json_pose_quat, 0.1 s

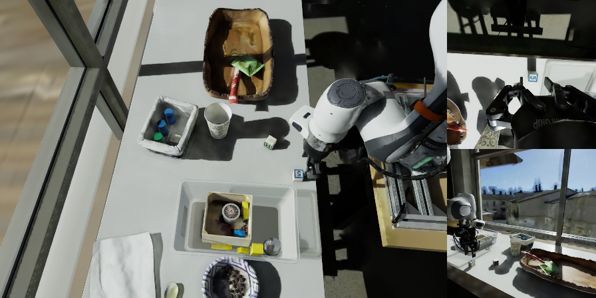R 339 98 83, -1 -1 -100, -6 100 0, 57. Camera 560 485 904, 3 -46 -89, -100 -7 0
{"arm": {"position": [0.339, 0.098, 0.083], "rotation": [0.005, 0.030, -1.000, 0.003], "gripper": 0.057}}

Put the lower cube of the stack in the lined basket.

{"arm": {"position": [0.352, 0.107, 0.078], "rotation": [0.001, 0.021, -1.000, 0.002], "gripper": 0.058}}
